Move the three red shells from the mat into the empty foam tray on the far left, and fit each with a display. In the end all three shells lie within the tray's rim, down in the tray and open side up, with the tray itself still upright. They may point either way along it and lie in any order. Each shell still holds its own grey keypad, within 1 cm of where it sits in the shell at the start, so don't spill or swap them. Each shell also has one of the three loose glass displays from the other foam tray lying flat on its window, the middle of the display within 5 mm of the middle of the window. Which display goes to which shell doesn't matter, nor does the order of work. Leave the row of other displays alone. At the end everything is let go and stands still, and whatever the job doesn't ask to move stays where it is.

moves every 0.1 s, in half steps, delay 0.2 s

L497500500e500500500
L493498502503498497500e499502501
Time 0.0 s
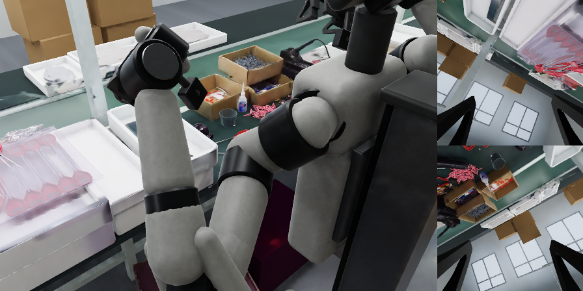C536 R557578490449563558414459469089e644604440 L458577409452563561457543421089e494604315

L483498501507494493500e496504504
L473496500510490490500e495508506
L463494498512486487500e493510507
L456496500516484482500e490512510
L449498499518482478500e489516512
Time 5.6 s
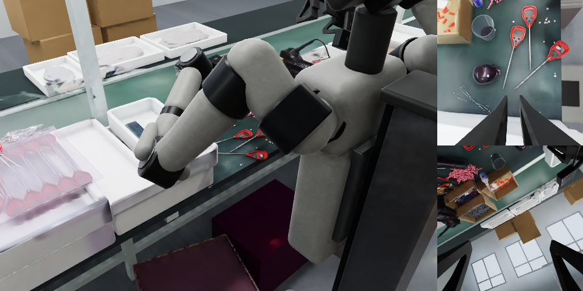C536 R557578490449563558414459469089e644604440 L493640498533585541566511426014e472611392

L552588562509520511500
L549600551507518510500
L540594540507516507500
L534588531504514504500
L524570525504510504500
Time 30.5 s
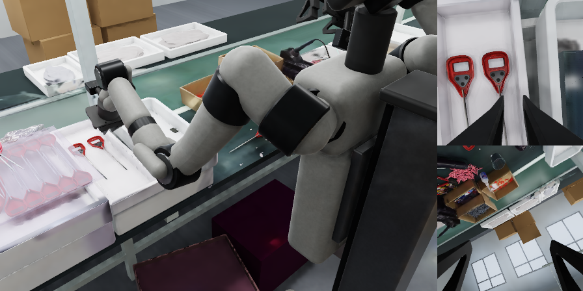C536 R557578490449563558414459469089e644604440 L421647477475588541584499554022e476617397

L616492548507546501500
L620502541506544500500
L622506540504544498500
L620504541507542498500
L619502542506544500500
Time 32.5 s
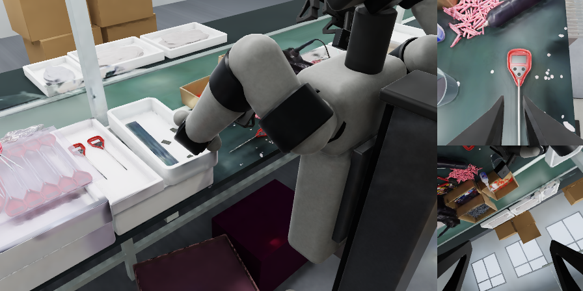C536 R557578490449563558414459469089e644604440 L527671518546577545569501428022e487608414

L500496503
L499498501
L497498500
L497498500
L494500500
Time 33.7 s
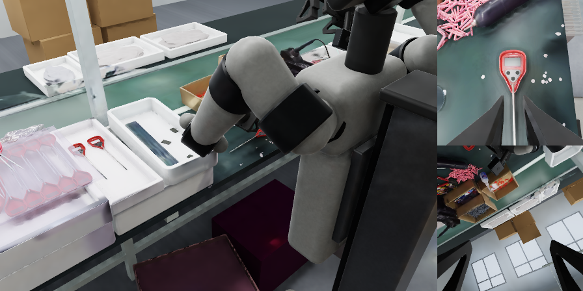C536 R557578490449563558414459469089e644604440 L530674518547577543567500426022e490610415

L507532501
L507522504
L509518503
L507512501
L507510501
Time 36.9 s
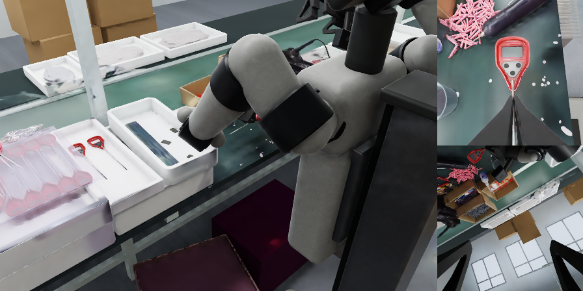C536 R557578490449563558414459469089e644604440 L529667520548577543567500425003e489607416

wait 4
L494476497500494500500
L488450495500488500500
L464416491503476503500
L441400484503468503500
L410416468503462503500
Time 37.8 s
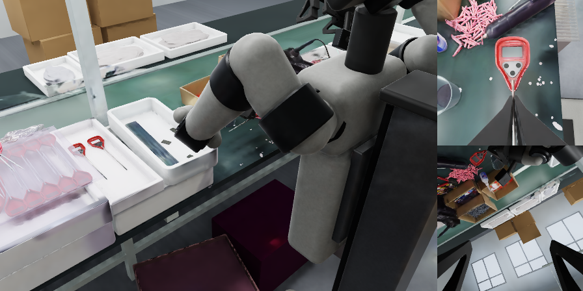C536 R557578490449563558414459469089e644604440 L528660518546577544571498429003e486607413

L390438457500458503500
L376476445499456501500
L375498438497458500500
L375514435497460500500
L375514438497460500500
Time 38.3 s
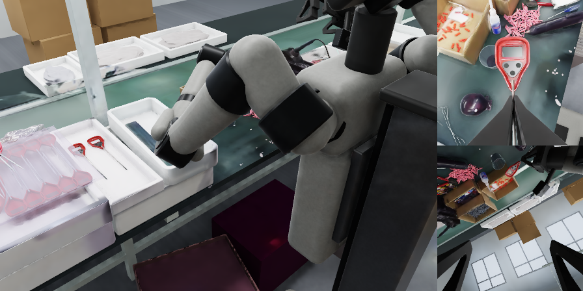C536 R557578490449563558414459469089e644604440 L504641510528576559590500457003e477610402

L377514438497462500500
L377512438499462501500
L377512438499460501500
L380512438497460500500
L382512439497462500500
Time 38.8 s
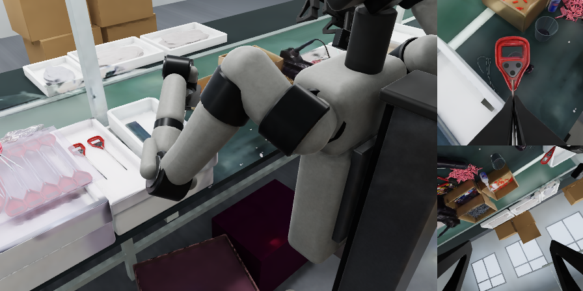C536 R557578490449563558414459469089e644604440 L472641496507576565599500490003e474618388

L380510441499462501500
L380510438500460500500
L383512438499460499500
L390520430497458500500
L394528423497454500500
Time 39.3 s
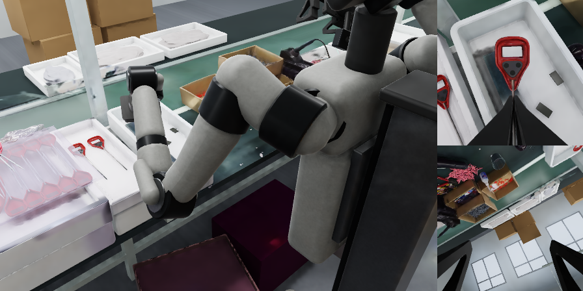C536 R557578490449563558414459469089e644604440 L441641481485576563597499524003e476624381

L426544418499454499500
L453556415500454497500
L489560427500462497500
L506558435498468496500
L509544464499482499500
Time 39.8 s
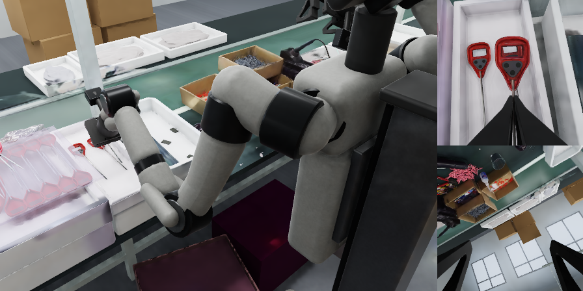C536 R557578490449563558414459469089e644604440 L419648461462576552581500559003e483632379

L504534487499492499500
L500516500
L500506500
hold
hold
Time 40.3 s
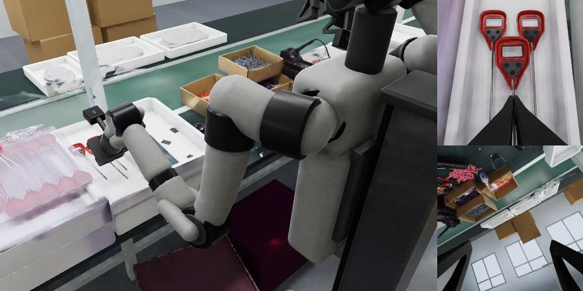C536 R557578490449563558414459469089e644604440 L420655454458577548574499567002e491638378

hold
hold
hold
hold
hold
hold
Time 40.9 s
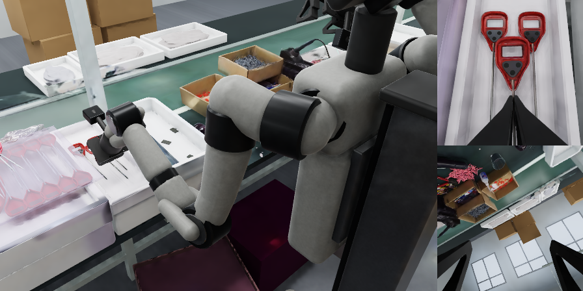C536 R557578490449563558414459469089e644604440 L420655454457577547574500568002e491638378

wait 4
L503510500
L503518500500502500500
L503522497
L501520496
L498512496
L501510499
L500504500500502500514
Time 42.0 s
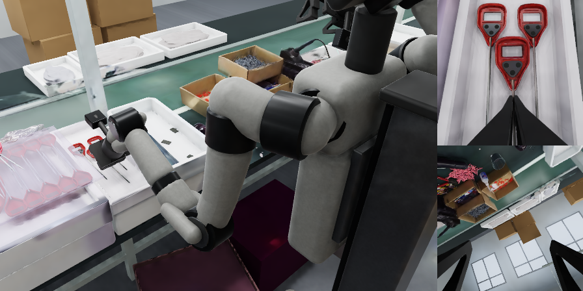C536 R557578490449563558414459469089e644604440 L421659454457577547574500568002e492639377

L500504500500502500514
L499502499500502500510
hold
Le504502504
Le504502504
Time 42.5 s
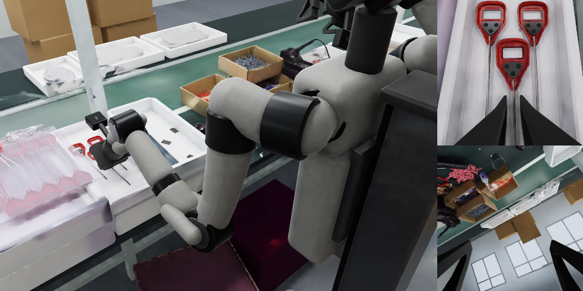C536 R557578490449563558414459469089e644604440 L420660454457577547574500568015e492639376

L504500501
L504496504
hold
hold
hold
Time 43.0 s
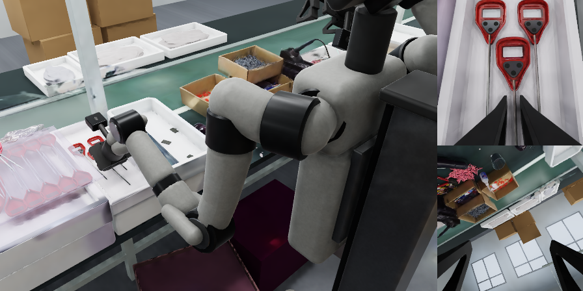C536 R557578490449563558414459469089e644604440 L420660454457577548574500567015e493640376

hold
hold
L500492500
L500484500
L499472499
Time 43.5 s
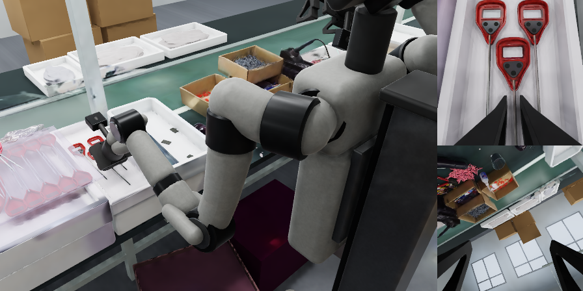C536 R557578490449563558414459469089e644604440 L421660454457577547574500567015e493640377

L497460500
L485454516501508501525
L479458535503518500525
L464462556499534501515
L459466574497546503500
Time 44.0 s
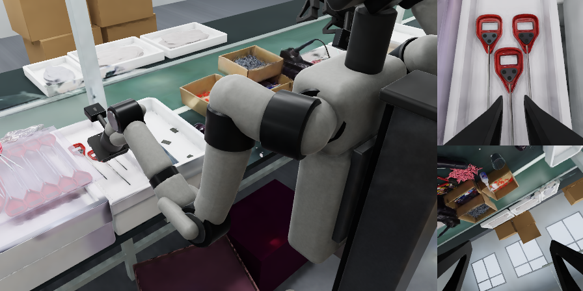C536 R557578490449563558414459469089e644604440 L420653456460577550577499564031e489636378

L478464562496550504500
L499462545493550504500
L535474533492550503500
L549480521489550503500
L563482515489550503500
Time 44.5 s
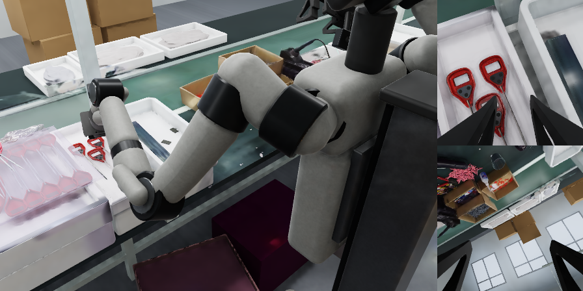C536 R557578490449563558414459469089e644604440 L420647472484579560596499527038e469617375

L570484510489550503500
L571490506487548505500
L578496507485548505500
L578508507485546505500
L574516506485542508500
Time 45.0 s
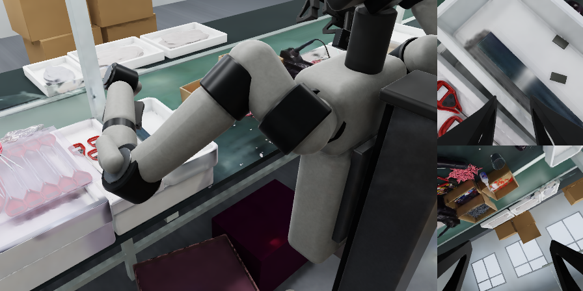C536 R557578490449563558414459469089e644604440 L440646476510585552598499482038e461601372

L559530501485532508500
L554536501485526508500
L528526505493514504500
L509518505
L492508500
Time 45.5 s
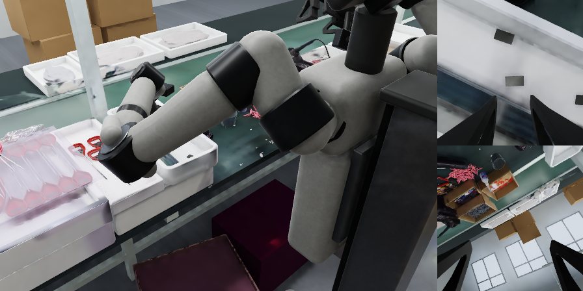C536 R557578490449563558414459469089e644604440 L458653477520591535588499453038e460594376

L490506499
L492502500
L492500500
L493500502
L494500500
L494500500
L496500502
L496500499
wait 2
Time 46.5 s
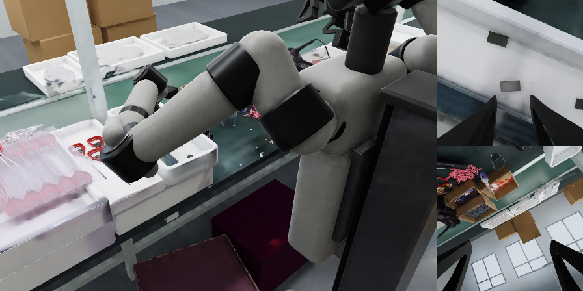C536 R557578490449563558414459469089e644604440 L459654477520592535588499452038e461595377

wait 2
L506506514500504500500
L514514529500508500500
L517520529500508500500
L525522523500510497500
L515522511499506499500
L508522500
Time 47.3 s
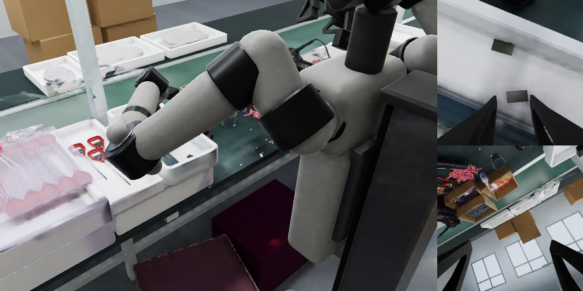C536 R557578490449563558414459469089e644604440 L459657482520591536586501449038e462596380

L510512498
L508508500
L507506501
L507504501
L508502500
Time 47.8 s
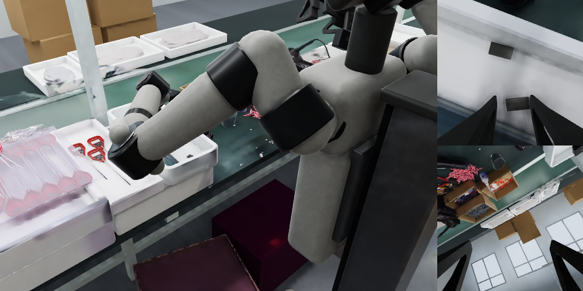C536 R557578490449563558414459469089e644604440 L459659482520591535586501448038e462597382

L508502500
L506502500
L504500501
hold
hold
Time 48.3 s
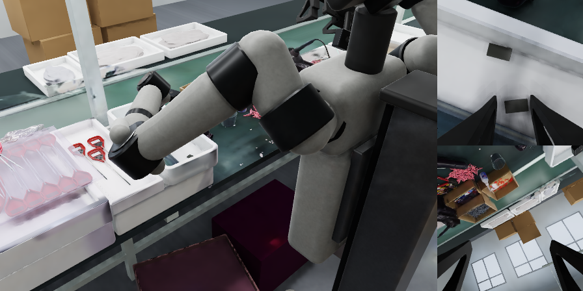C536 R557578490449563558414459469089e644604440 L460660482520592535585501448038e463597382

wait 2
L501506499
L503510497
L503510497
L504510498
L501506501
L501504501
L501504499501500499495
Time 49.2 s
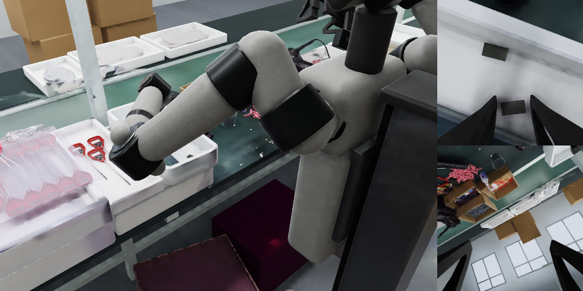C536 R557578490449563558414459469089e644604440 L461661482521592534585500448038e463598382

L501504499501500499495
L499504499500498500494
L499504499500498500494
L499504499500498500495
L496504499500498500494
L496504499500498500494
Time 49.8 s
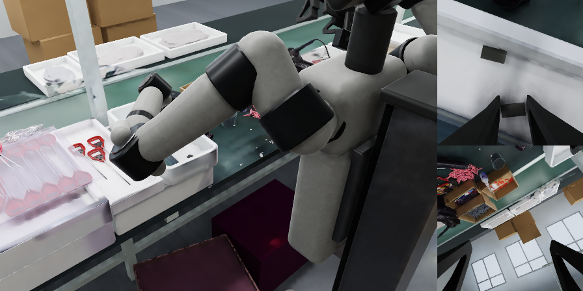C536 R557578490449563558414459469089e644604440 L461661482522591535585500447030e463598382

L497504497500500500494
L497504497499500501494
L499504499499500501495
L499504499500500500507
L497504497
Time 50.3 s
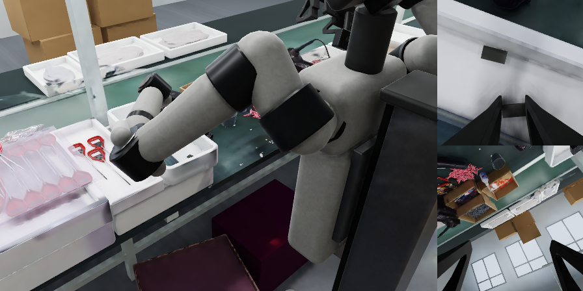C536 R557578490449563558414459469089e644604440 L461661482522591535585500447027e463598382

L497504497
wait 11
L499494499
L499486499
L496468496501498499500
L490450493
L465424484511488497500
L441400478520480494500
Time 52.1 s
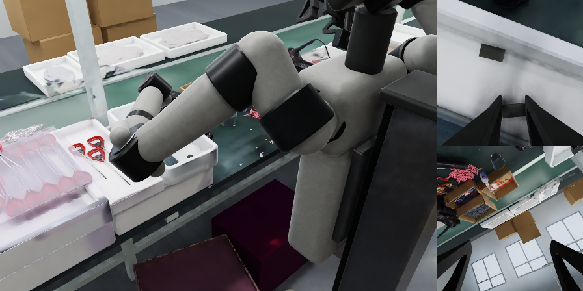C536 R557578490449563558414459469089e644604440 L462660481522591535585499448027e462598380

L417428469520464496500
L414470463511452497500
L429496467508450497500
L437496474510452498500
L434492480511450500500
